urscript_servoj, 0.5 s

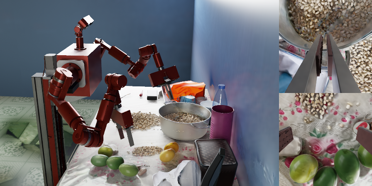R joints 156 -47 -105 -114 78 141 12, 317 -420 94, 22 2 -98, 56 -82 11, 94. L joints -152 -109 145 -76 -32 96 -3, 517 -2 152, 36 -31 -88, -88 -43 -21, 5. Camera 521 -1775 826, -10 93 -34, 99 10 0
servoj([2.7169, -0.8272, -1.8333, -1.9829, 1.3625, 2.4609, 0.2133]) # right
rq_move(0) # right
servoj([-2.6535, -1.9077, 2.5359, -1.3347, -0.5583, 1.6801, -0.0576]) # left
rq_move(241) # left

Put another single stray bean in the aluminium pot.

servoj([-2.5378, -1.9613, 2.6113, -1.1395, -0.4196, 1.3909, -0.0478]) # left
rq_move(255) # left
